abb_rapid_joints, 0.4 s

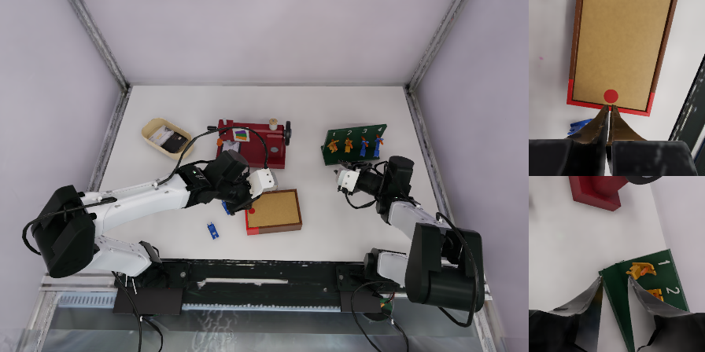R joints -8 69 17 21 -57 -75, 301 -229 114, 58 76 -28, 65 -23 72, 24. L joints -50 80 48 -24 15 19, 183 39 102, 16 -58 -80, -96 -28 1, 0. Camera -147 -22 874, 48 2 -88, 2 -100 -1
T_ROB_R: MoveAbsJ [-8.3,69.4,17.4,20.5,-57.2,-74.8], vmax, fine, tool0;
T_ROB_R: g_MoveTo 23.8;
T_ROB_L: MoveAbsJ [-50.2,79.6,48.5,-24.2,14.6,19.2], vmax, fine, tool0;
T_ROB_L: g_MoveTo 0.0;

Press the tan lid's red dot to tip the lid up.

T_ROB_R: MoveAbsJ [-3.1,65.2,23.9,1.8,-52.3,-54.8], vmax, fine, tool0;
T_ROB_R: g_MoveTo 23.1;
T_ROB_L: MoveAbsJ [-50.7,79.6,46.7,-20.1,15.4,19.5], vmax, fine, tool0;
